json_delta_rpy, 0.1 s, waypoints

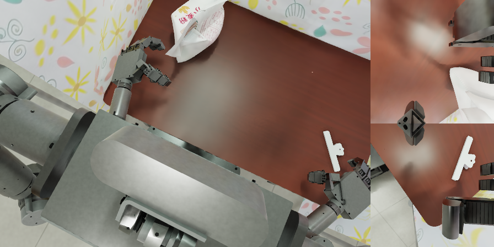R 242 -450 81, 14 15 -98, -46 89 7, 123, tips -60 -29 152, -104 -171 146, -78 -189 143, -6 -90 63. L 322 228 112, 19 -71 -68, 67 60 -44, 124, tips -61 49 146, -93 188 127, -71 214 122, -11 105 33. Camera 64 3 932, 15 7 -99, 44 -90 0

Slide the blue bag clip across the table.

{"right": {"position": {"x": 0.6, "y": 0.0, "z": -3.2}, "rotation": {"roll": 0.2, "pitch": -0.2, "yaw": -0.3}, "grip": 1.00, "thumb": {"thumb_x": -1.0, "thumb_y": -1.1, "thumb_z": 0.1}, "index": {"index_x": -1.1, "index_y": -1.5, "index_z": -0.3}, "middle": {"middle_x": 0.7, "middle_y": 1.0, "middle_z": 0.2}, "ring": {"ring_x": 0.1, "ring_y": -0.2, "ring_z": 0.6}}, "left": {"position": {"x": 0.0, "y": -0.2, "z": -0.2}, "rotation": {"roll": -0.1, "pitch": 0.0, "yaw": -0.1}, "thumb": {"thumb_x": 0.1, "thumb_y": 0.6, "thumb_z": -0.2}, "index": {"index_x": -0.9, "index_y": 1.4, "index_z": -0.4}, "middle": {"middle_x": 0.6, "middle_y": -1.0, "middle_z": 0.5}, "ring": {"ring_x": -0.1, "ring_y": 0.0, "ring_z": -0.4}}}
